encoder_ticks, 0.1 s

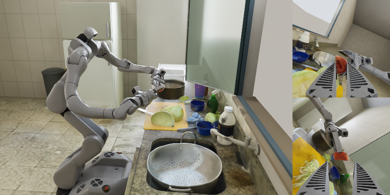R joints -54 -41 5 -92 6 49 49, 515 -133 368, 47 88 -2, 48 -24 85, 77. L joints 20 46 38 -96 -70 25 -47, 513 -75 374, 13 -99 -3, -88 -13 45, 31. Camera 604 -1763 920, -10 93 -34, 99 11 0
1433,1582,2106,1006,2118,2607,2603,77,2281,2574,2486,951,1251,2334,1513,31

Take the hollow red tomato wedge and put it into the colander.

1456,1590,2088,1010,2107,2600,2602,78,2283,2554,2484,954,1260,2334,1524,30
